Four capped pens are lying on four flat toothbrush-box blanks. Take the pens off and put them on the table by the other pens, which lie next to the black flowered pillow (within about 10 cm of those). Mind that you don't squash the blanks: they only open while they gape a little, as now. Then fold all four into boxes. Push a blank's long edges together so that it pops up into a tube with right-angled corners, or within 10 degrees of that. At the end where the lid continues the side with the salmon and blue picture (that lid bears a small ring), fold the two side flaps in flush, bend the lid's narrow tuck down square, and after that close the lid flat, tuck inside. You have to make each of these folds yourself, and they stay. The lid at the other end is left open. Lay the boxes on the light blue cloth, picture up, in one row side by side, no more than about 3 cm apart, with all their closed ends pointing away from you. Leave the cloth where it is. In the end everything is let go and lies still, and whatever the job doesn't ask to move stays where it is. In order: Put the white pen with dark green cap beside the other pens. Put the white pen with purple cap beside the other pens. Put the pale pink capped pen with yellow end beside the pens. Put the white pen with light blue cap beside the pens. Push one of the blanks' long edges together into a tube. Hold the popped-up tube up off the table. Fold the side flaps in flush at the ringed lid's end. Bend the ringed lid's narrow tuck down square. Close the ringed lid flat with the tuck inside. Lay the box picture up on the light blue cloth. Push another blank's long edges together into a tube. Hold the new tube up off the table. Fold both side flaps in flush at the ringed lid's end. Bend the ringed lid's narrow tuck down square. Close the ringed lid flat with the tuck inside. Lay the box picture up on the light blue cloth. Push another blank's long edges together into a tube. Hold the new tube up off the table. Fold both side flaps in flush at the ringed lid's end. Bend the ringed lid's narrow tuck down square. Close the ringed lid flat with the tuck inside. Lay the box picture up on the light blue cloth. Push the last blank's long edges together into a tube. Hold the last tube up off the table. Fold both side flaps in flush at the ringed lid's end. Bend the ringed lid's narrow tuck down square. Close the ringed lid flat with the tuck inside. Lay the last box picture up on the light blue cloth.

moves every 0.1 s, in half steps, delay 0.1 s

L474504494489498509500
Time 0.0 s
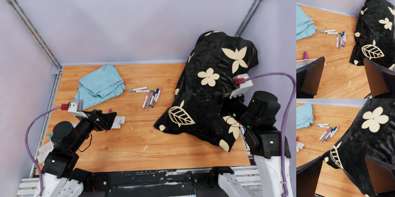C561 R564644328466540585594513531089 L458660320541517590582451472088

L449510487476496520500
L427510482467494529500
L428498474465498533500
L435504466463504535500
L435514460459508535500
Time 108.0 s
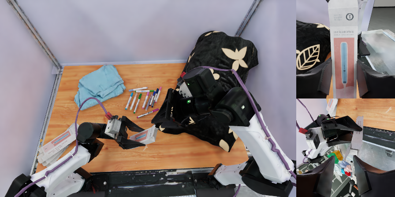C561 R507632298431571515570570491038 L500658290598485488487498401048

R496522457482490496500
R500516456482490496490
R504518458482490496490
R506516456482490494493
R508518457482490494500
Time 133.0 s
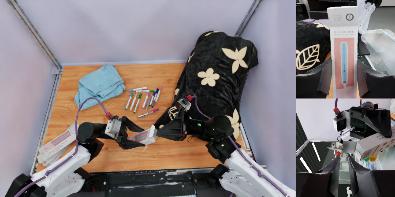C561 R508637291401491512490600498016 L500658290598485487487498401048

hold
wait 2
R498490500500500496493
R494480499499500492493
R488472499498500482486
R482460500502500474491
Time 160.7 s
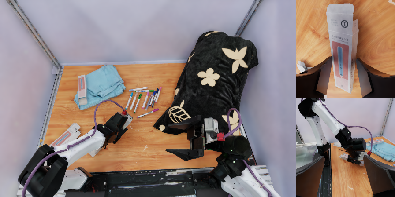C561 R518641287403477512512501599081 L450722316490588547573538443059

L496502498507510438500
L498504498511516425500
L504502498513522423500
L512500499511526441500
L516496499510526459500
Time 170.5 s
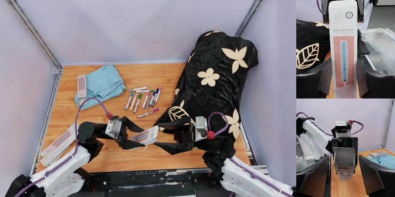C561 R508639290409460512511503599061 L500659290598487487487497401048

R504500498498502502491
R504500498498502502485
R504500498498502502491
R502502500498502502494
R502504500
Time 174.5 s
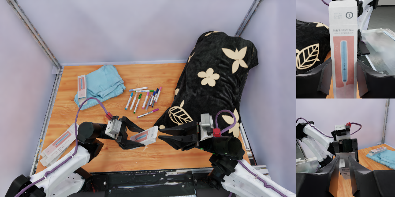C561 R511631288408465520515515598018 L500658290598486487487498401048

R504538518373518439508
R500566518367520434505
R501570514369520434508
R506564505373520439505
R510550495375520443507
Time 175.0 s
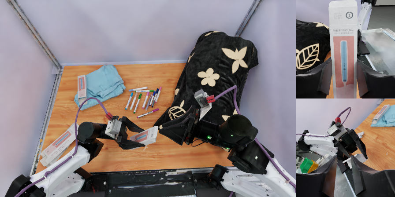C561 R510626292407511536535563570029 L500658290598486487487498401048

R513538487376522445500
R518530481386520450505
R520526474394518454500
R525524464407514464500
R526508458420512471500
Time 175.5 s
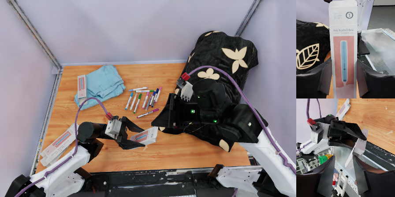C561 R507631297423559525563576517036 L500658290598486487487498401048

R526502458438508478500
R521496462449506485500
R515502465463504491500
R509504471474502496500
R498504476482502500500
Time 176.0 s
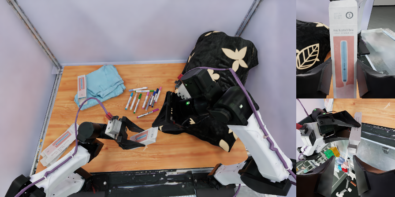C561 R508633295433573510573568493036 L500658290598486487487498401048

R492506481488500503500
R489510485488500503500
R485506487492500505500
R489496489495500508500
R491492489495500508500
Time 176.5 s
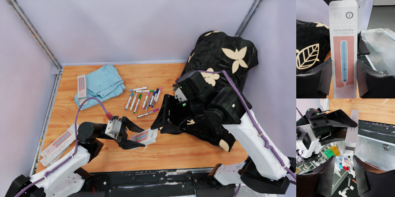C561 R507637294435576506575566489036 L500658290598486487487498401048

R495486488497502508491
R499484488497502508491
R501484488497500508494
R503484488497502506500
R505482488497502506500
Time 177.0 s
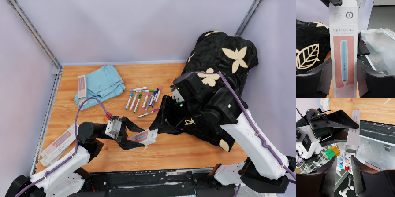C561 R506638294434575506574566489028 L500658290598486487487498401048

R505484488497500506500
R503488490
R501492492
R498498496
hold
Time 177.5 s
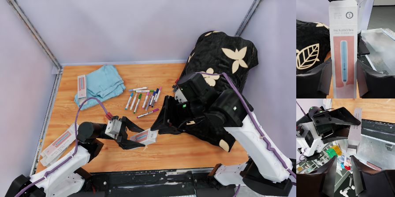C561 R506635293432573507572568489028 L500658290598486487487498401048

hold
hold
hold
hold
R500502502500500498472
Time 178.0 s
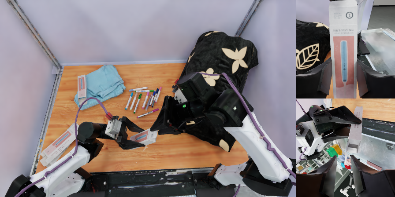C561 R506635292432573506572568488028 L500658290598486487487498401048

R500502502500500500472
R500502502500500500483
hold
hold
hold
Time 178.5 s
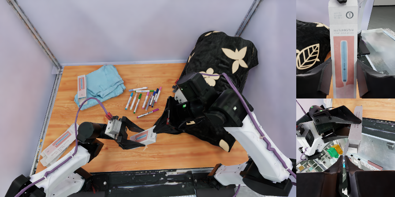C561 R506635292432573506572568487002 L500658290598486487487498401048

R494498501502500504499
R490494501503500508499
R490492501504500518499
R492490501505500529499
R496492502507500537499
R496490498508500543499
R492488499508500547499
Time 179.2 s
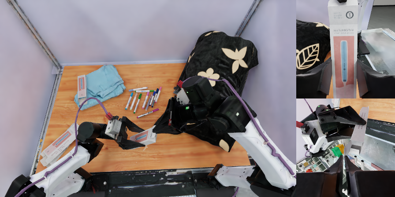C561 R506635292423564508563577488002 L500658290598486487486498401048

R488486501508498549499
R486484505508498551499
R483482507510498551499
R483482507509498553499
R483482507510498551499
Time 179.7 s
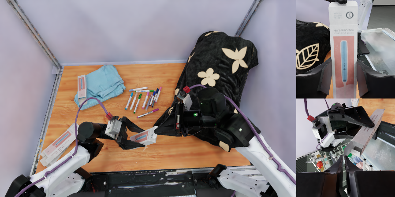C561 R507636292409540511539592490001 L500659290598487487486498401048

R486482505510498551499
R488484505510500551499
R488488505510500549499
R490492505508500545499
R492494503507498539499
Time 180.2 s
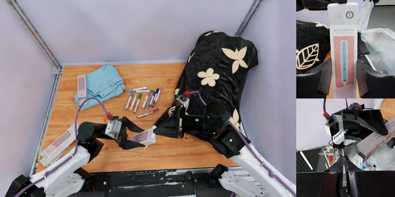C561 R505636292401511513510599494001 L500659290598487487486498401048

R492496503505500533499
R494498501504500524499
R496500502504500518499
R496500502503500512500
R496500502501500508500
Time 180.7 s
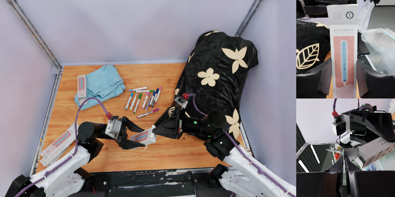C561 R504636293401494513494600497001 L500659290598487487487498401048

R496500500
hold
hold
R496502502
R498502502500502500516
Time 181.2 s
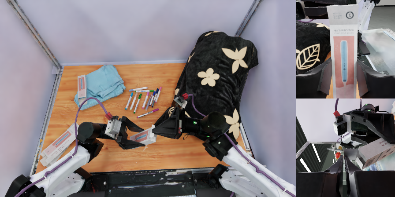C561 R504635293401491512491600498001 L500658290598486487487498401048

R498504502500502500516
R500502500500502498513
hold
R502498504
R502498502
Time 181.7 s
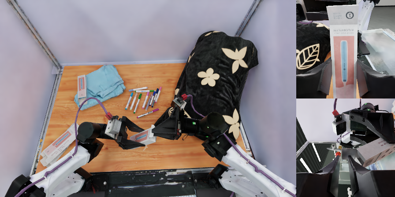C561 R504636292401492512491600497016 L500658290598486487487498401048

R502498502
R510500501
R520502500
R528500498
R532504497
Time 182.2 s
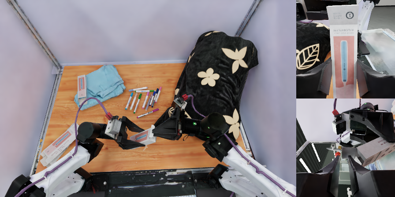C561 R505636292401491512491600498016 L500658290598486487487498401048

R522508496
R510512495496494498500
R503514494494494497500
R502514496494494497500
R502512498494496497500
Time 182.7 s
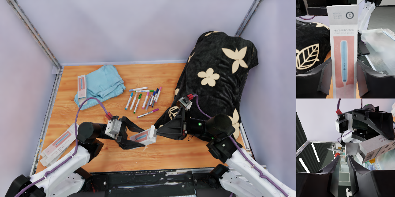C561 R508635292401490514490600500016 L500658290598486487486498401048

R502510498494496497500
R500508498494498499500
R500508498
R500506500
hold
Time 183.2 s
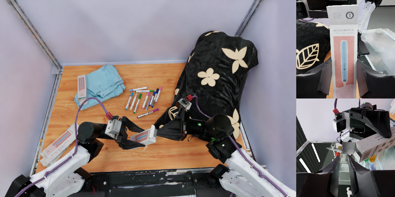C561 R508637292401492513491600498016 L500658290598486487486497401048

R500494500
R500494500
R500496500
R500496500
R500496500
R500496500
R500496500
R500496500
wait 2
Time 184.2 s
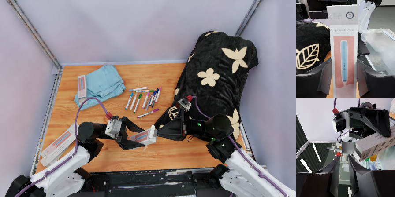C561 R508637292401492512491600497016 L500658290598486487487497401048

hold
hold
R498490500500500496493
R496482500501500492493
R488472501500500482486
R484468503500500472492
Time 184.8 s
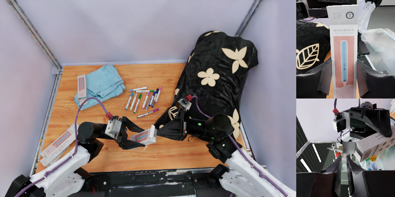C561 R508635292401493512492600497005 L500658290598486487487497401048

R471482505496500455500
R465506507491500441500
R465534509486502429500
R471554507487504423500
R484572505485504420500
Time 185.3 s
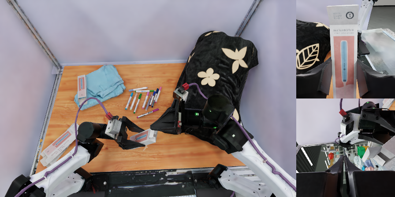C561 R501625293401513510513599497000 L500658290598486487487497401048

R498574498487504425500
R517566491491502441500
R529560489494502455500
R537552485497500470500
R537534487500500482500
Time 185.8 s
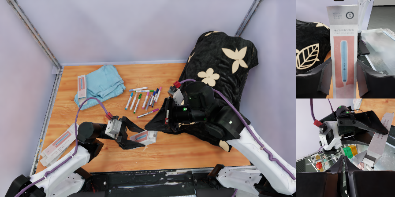C561 R499633294412546510545589490000 L500658290598486487487497401048

R535522489503498490500
R535522489503498494500
R533530487501498494500
R527536486499496494500
R517538485499494494500
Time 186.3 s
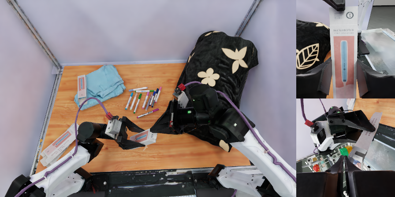C561 R504637293414549512548587490000 L500658290598487487486497401048

R511536487498494496500
R505530488500494498500
R503522490
R501516492
R501514492
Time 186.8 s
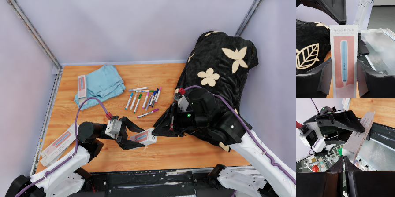C561 R505642293415551511550586489000 L500659290598487487486497401048

R501510492
R503510494
R503510494
R503510494
R511498493
R521484492
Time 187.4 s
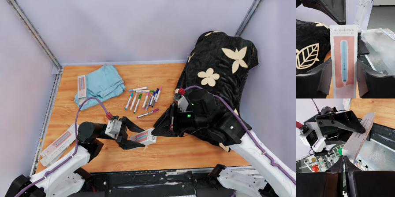C561 R505643293414550511549586490000 L500659290598487487486497401048

R521484492
R517484491
R511484489
R507484489
R507482491
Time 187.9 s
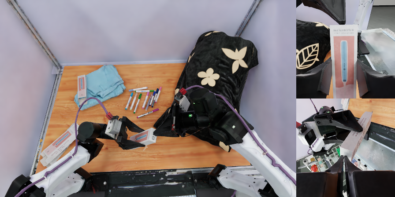C561 R506643293415552510551585489000 L500659290598487487486497401048

R505482490
R505484492
R502490496
R502496498
hold
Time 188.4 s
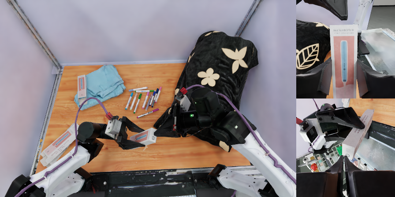C561 R507641292415551509550586490000 L500658290598486487486497401048

hold
hold
R500500500502500500514 L487502515500492504490
R502500500506500501505 L473502528501484508490
R502500500512500503506 L449506552501470516490
R504500500518498504500 L429510572500460524490
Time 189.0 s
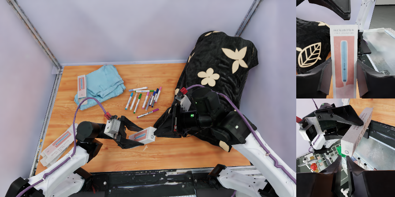C561 R507641291414551509550586491005 L497658292599488491491499400048

R506504501532498507508 L409522594493448532490
R506512505541496508507 L398542609487442539490
R507518509555496511514 L389564617476436542490
R507514515569496514510 L385574618470434544490
R505510516579494517517 L385582616466432541490
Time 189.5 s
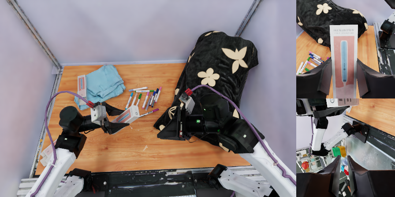C561 R510640289411544515545589510016 L479657313596503529529504404048

R503506516585494520511 L383582616464432541490
R500502518587494520517 L383582616462430539490
R500500518587494520510 L381574616465428537490
R502498520586496522517 L379572618465428533490
R502496518586496522510 L377568620465426531490
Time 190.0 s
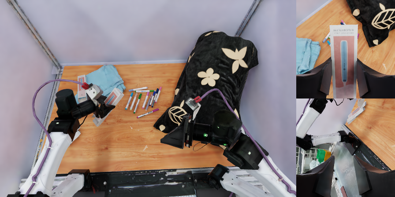C561 R513642288406524524533579552040 L458669338570532564568498426048

R504496518586496522517 L377568622463424527490
R505492516586496522510 L379566622462422523490
R505488512586494524517 L381568620460420517490
R507492511586492522511 L379570618461418513490
R505492507580492521515 L383578614459418508490
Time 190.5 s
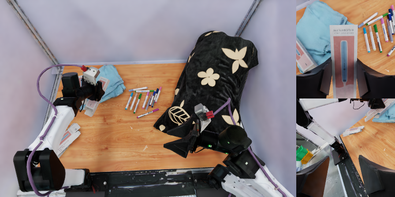C561 R516642288403500526522548585064 L437683362530557576593500463048

R508488503576490521508 L388584611459416504490
R504488498565492518509 L405584596460422500490
R504490496555492515505 L419584579462426499490
R502492496543494512505 L439576553470442495490
R502496498533496509500 L453568536476452496490
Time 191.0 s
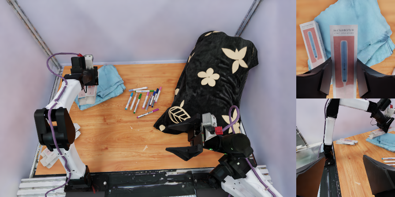C561 R518641287403482516514513598080 L421699386496574567600501505048

R502502502519500508500 L466554517482468494490
R500508504510500505500 L475540514490480495490
R497512506 L481538514494488495490
R497514508 L484540521496492498490
R497518510 L486542527498494498490
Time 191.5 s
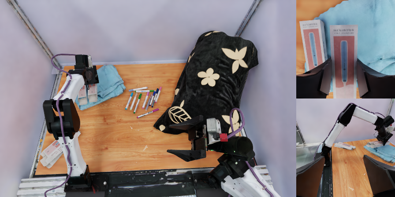C561 R519639286404476511511500599081 L416709391487580559598502520048

R497518510 L488544527498494498490
R497512508 L488534521500494498490
R497506508 L488520519504494498490
R499502508 L489506515506494499490
R499502508 L491506511504494496490
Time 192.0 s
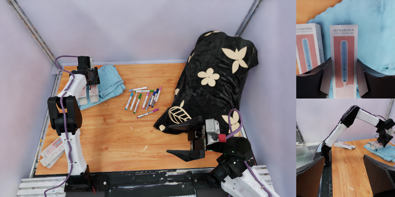C561 R518641287403476511511501599081 L415715394486581557598502520048

R499502506 L491506507502496496490
L492508505
L492508505
L493508505
L495506506
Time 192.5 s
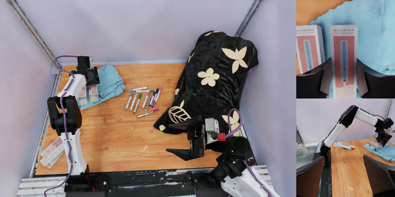C561 R518641287404476513513501599081 L414716395486581558598502521048

L499502506
hold
hold
hold
hold
